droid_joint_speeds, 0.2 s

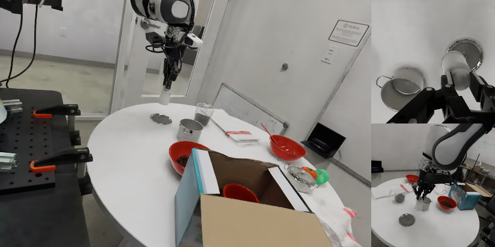R joints 25 28 -4 -123 2 152 31, 538 211 172, 2 2 -100, 19 98 2, 27. Camera 126 -512 429, 55 72 -43, 84 -48 26

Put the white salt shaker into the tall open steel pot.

[-0.20, 0.03, -0.02, 0.14, 0.03, -0.10, -0.22, 1.00]
